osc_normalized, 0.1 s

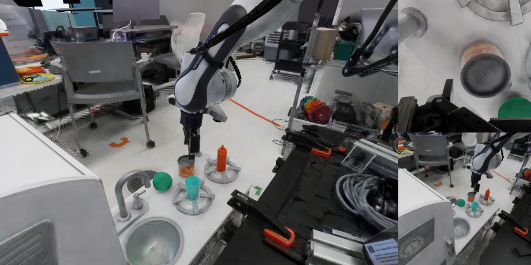R 675 -98 98, 5 7 -100, -78 63 1, 88. Camera 240 375 568, 54 -66 -52, -77 -63 0

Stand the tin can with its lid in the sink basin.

[0.003, 0.001, -0.050, 0.000, 0.000, 0.000, -0.99]
